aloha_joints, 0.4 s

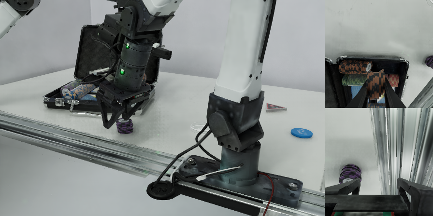R joints 76 85 45 -30 -3 -8, 65 -102 58, 3 34 -94, -99 10 0, 59. L joints -52 137 128 -71 4 18, 305 -5 93, 6 -16 -99, -95 -32 -1, 28. Camera -497 -514 318, 84 44 -32, 47 -88 1
[-0.912, 2.398, 2.232, -1.232, 0.063, 0.312, 0.30, 1.330, 1.486, 0.783, -0.525, -0.048, -0.132, 0.62]

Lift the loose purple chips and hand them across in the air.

[-0.921, 2.399, 2.238, -1.258, 0.064, 0.331, 0.25, 1.330, 1.486, 0.783, -0.525, -0.048, -0.132, 0.64]
